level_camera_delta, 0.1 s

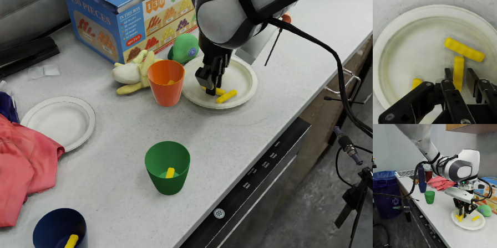R 61 595 616, 0 100 0, -49 0 -87, 25. Camera 612, 0 76 65, 100 0 0

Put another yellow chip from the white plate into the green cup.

R499503499500500501499
